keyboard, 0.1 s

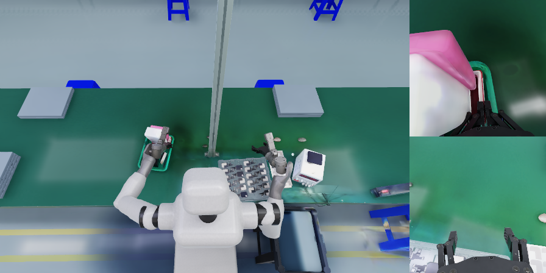R 350 1209 622, -22 60 77, 96 -2 29, 72. L -240 1338 702, 14 77 62, 98 -1 -21, 2. Camera 1402, 1 87 49, 100 -1 0

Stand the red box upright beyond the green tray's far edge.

L> r3 w1 x2
